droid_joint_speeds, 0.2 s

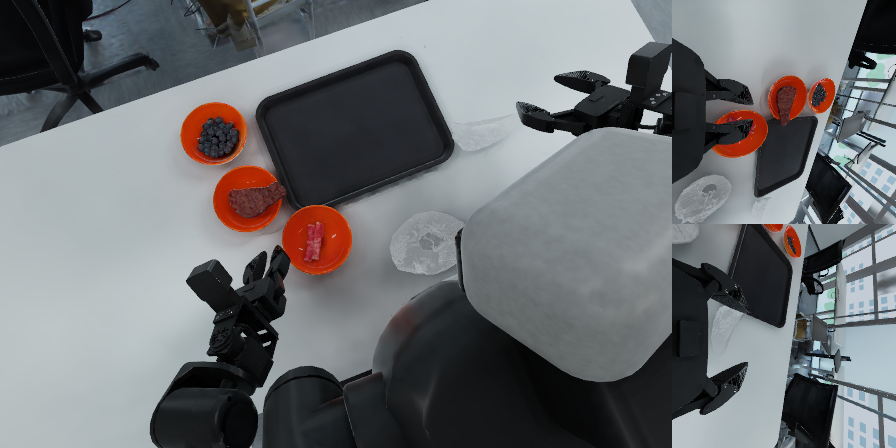R joints 19 -6 -27 -154 18 71 59, 372 -332 195, 78 21 -59, 26 -97 -1, 92. L joints 55 20 37 -155 75 57 17, 253 254 127, 64 -25 -72, 0 -94 33, 27. Camera 130 157 884, 17 -6 -98, -34 -94 -1

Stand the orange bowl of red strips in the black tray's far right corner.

[0.00, 0.00, 0.00, 0.00, 0.00, 0.00, 0.00, 0.00, 0.18, -0.10, -0.43, 0.14, -0.84, -0.35, -0.47, 0.50]
